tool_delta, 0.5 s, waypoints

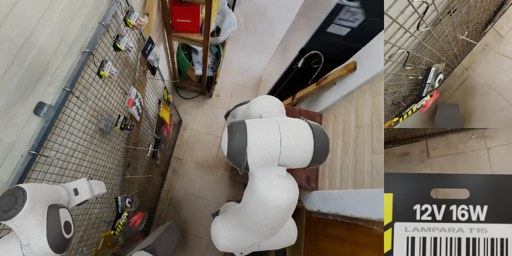R 264 1021 274, -11 99 5, 44 0 90, 41. L -382 718 -20, 0 100 -2, 89 0 45, 78. Camera 1219, -2 95 32, 100 2 0

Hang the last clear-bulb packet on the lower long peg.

R672360471505515476497
